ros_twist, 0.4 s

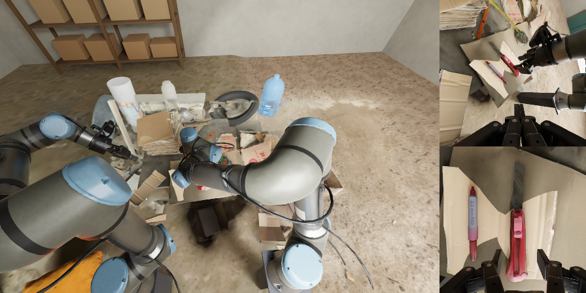R 461 62 67, 1 0 -100, 43 -90 0, 54. L 434 318 270, -6 -72 -70, -36 -64 68, 0. Camera -63 -51 897, 65 -2 -76, -6 -100 -2

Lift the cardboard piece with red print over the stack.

right_twist: {linear: {x: 0.168, y: -0.155, z: 0.046}, angular: {x: 0.12, y: 0.02, z: -0.43}}
right_gripper: {position: 0.054}
left_twist: {linear: {x: 0.195, y: -0.249, z: -0.009}, angular: {x: 0.19, y: -0.18, z: -0.50}}
left_gripper: {position: 0.000}
